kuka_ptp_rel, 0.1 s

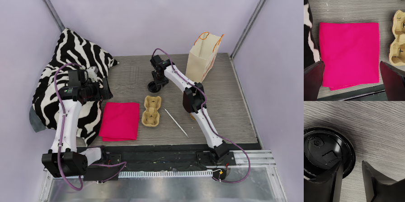R joints 31 151 143 -61 6 11, 482 -27 29, 35 10 -93, 32 -95 2, 30. L joints 4 67 71 -55 16 -3, 283 278 231, 61 -23 -75, -6 -97 25, 87. Camera -170 9 952, 50 2 -87, -1 -100 -3

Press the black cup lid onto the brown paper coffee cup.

R: PTP_REL {A1 -0.08, A2 -0.26, A3 -0.56, A4 0.46, A5 -0.07, A6 -0.06}
R: GRIP(30.4)
